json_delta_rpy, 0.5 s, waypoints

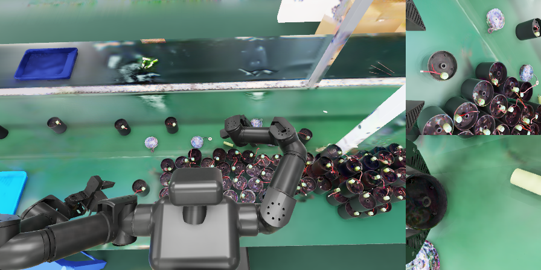R 494 -330 29, 3 -53 -84, 100 5 0, 74. L 167 353 174, 41 -40 -82, -69 -72 0, 97. Camera -101 -36 1227, 46 1 -89, -2 -100 -2

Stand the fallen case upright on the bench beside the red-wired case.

{"right": {"position": {"x": -15.2, "y": 122.9, "z": 118.0}, "rotation": {"roll": 31.7, "pitch": 1.3, "yaw": 5.3}, "grip": 0.56}, "left": {"rotation": {"roll": 0.0, "pitch": 0.0, "yaw": -0.1}, "grip": 0.91}}
